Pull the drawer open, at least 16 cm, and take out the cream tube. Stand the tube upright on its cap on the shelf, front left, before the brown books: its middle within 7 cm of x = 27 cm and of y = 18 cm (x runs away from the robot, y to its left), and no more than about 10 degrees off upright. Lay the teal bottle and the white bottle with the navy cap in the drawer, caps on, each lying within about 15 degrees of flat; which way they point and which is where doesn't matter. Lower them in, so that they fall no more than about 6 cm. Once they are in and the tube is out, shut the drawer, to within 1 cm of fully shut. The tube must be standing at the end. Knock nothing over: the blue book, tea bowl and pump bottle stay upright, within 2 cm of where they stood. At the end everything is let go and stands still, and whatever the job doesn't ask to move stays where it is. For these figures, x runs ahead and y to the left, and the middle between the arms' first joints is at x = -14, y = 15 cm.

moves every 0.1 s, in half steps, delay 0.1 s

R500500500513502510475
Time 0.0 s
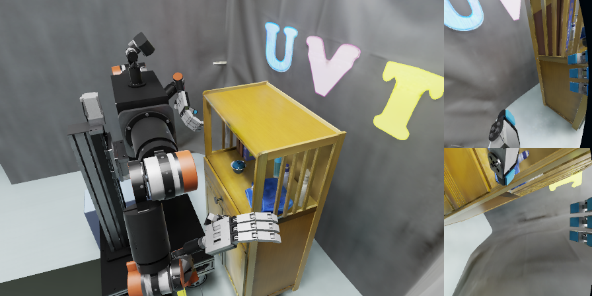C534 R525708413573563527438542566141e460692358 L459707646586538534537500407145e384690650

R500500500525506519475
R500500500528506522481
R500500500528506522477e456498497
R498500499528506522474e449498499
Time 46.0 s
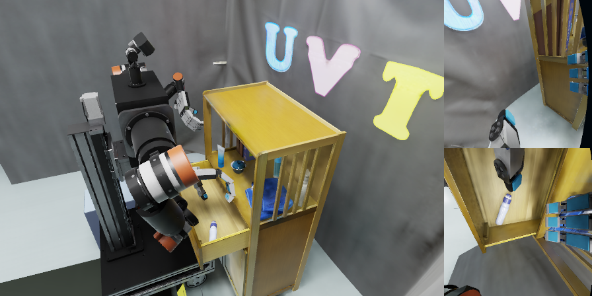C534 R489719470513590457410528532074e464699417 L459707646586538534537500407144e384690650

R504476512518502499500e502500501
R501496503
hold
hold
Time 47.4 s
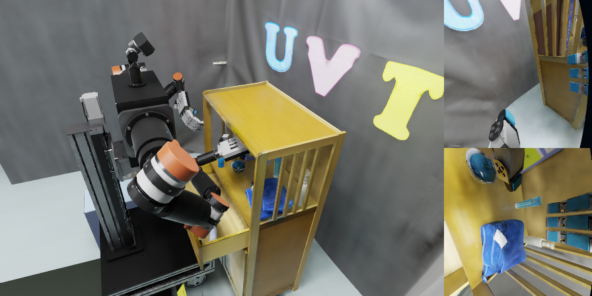C534 R533685499544589512418535544074e492687423 L459707646586538534537500407144e384690650

hold
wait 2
R515502510503500503500e503496503
R556506538508496507500e515488506
R601510560513494516500e529478509
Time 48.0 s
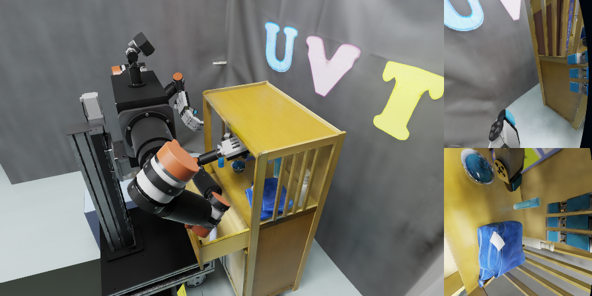C534 R538686504541590516416531544075e494686424 L459707646586538534537500407144e384690650

R631514561523494524500e534470512
R634514552529496529500e534468512
R613510535527500528500e528472511
R571502518520500519500e517482507
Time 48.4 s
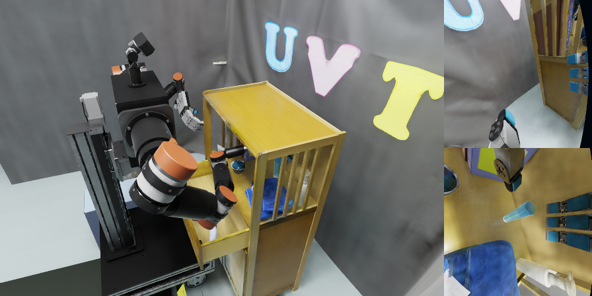C534 R562689514524592533410508544075e500681425 L459707646586538534537500407144e384690650

R526500504508500507500e506494500
R506500500
hold
hold
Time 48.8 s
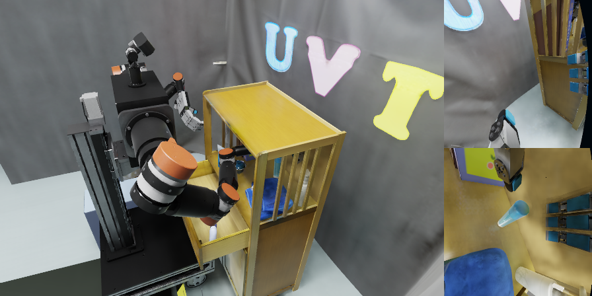C534 R568689516518591538410500544075e501679426 L459707646586538534537500407144e384690650

hold
R500512500500500500489
R498524499500500500489
R499520497
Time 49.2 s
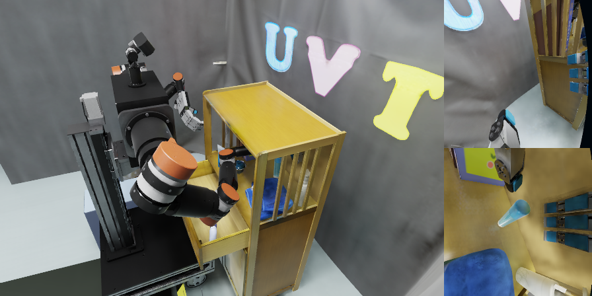C534 R568691516518591538410500544064e501679426 L459707646586538534537500407144e384690650

R501520498
R500526500
R500530500
R500522500e506494500
